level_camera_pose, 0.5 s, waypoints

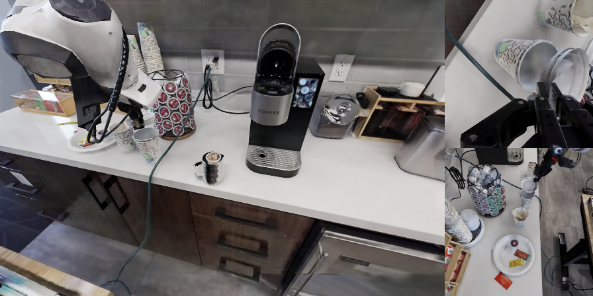R -259 275 501, -18 84 52, -36 -54 76, 10. Camera 473, 0 60 80, 100 1 0
R435569375482584552464446576010

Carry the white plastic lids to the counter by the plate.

R431558373477591535445458572010
